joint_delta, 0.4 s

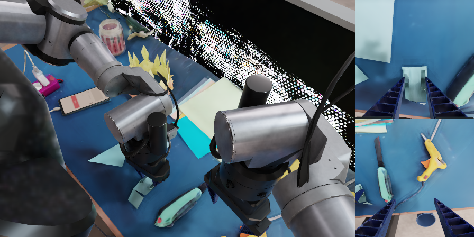R joints -49 -77 50 -125 -79 84 -27, 270 -263 148, 1 0 -100, -7 -100 0, 74. L joints -68 17 -81 -93 59 81 -15, 232 -41 21, 1 0 -100, 20 -98 1, 39. Camera 67 -325 720, 41 43 -80, 72 -69 0

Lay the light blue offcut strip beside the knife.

R500500500500500500500501 L494500486505507485496495
